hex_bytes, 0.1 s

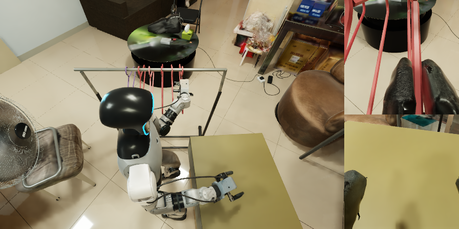R 280 763 177, 89 29 34, 35 2 -94, 79. L 60 712 713, -3 33 95, 100 1 3, 7. Camera 1584, 0 81 58, 100 0 0

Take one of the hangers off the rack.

80080080080080080000080D8027FE7FB812805FFF
